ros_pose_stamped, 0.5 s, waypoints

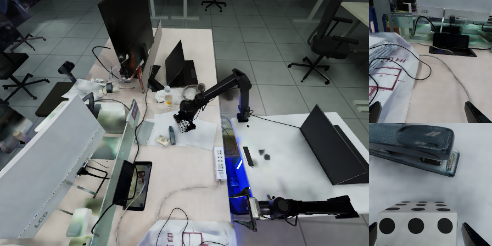R 437 -232 42, 42 17 -89, 37 -93 -1, 88. L 245 287 144, 99 -6 -12, -5 -100 6, 88. Camera 469 355 945, -4 -56 -83, -100 6 0
right_pose: {position: {x: 0.4366, y: -0.2325, z: 0.0422}, orientation: {x: -0.955, y: -0.181, z: -0.229, w: 0.047}}
right_gripper: {position: 0.0878}
left_pose: {position: {x: 0.2449, y: 0.2870, z: 0.1442}, orientation: {x: 0.748, y: 0.001, z: 0.663, w: 0.040}}
left_gripper: {position: 0.0878}

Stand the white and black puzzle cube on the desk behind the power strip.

right_pose: {position: {x: 0.4362, y: -0.2327, z: 0.0414}, orientation: {x: -0.956, y: -0.181, z: -0.228, w: 0.046}}
right_gripper: {position: 0.0465}
